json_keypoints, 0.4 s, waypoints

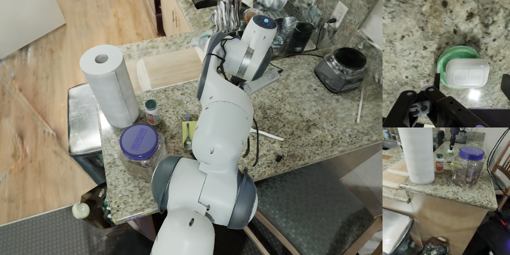R 776 180 52, 5 13 -99, -89 45 2, 78. Camera 134 -2 804, 46 27 -84, 51 -86 0
{"arm": {"points": [770.0, 164.1, 170.9, 819.6, 158.0, 51.3, 732.6, 202.4, 53.0]}}

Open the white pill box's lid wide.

{"arm": {"points": [770.2, 166.1, 158.5, 821.4, 159.5, 39.9, 735.1, 203.6, 39.7]}}
